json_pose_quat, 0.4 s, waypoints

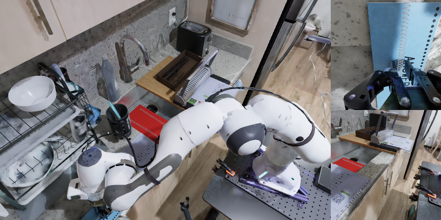R 489 640 183, -5 24 -97, -100 2 5, 23. Camera 157 654 1074, 38 -52 -77, -81 -59 0
{"arm": {"position": [0.489, 0.640, 0.183], "rotation": [0.069, -0.694, 0.710, 0.104], "gripper": 0.023}}

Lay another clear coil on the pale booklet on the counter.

{"arm": {"position": [0.494, 0.602, 0.228], "rotation": [0.056, -0.670, 0.730, 0.117]}}
